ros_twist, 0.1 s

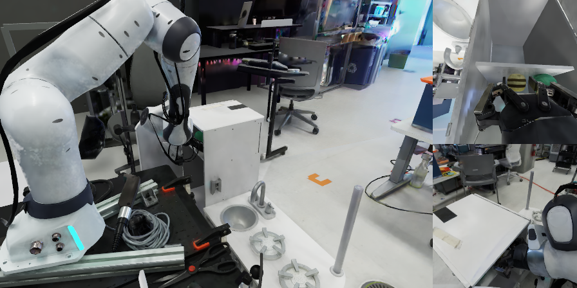R 521 405 240, 76 14 -63, -19 98 -1, 66. Camera 106 -598 836, 37 80 -47, 91 -42 0

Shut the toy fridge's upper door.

twist: {linear: {x: -0.092, y: -0.020, z: 0.036}, angular: {x: -0.03, y: 0.03, z: 0.04}}
gripper: {position: 0.066}
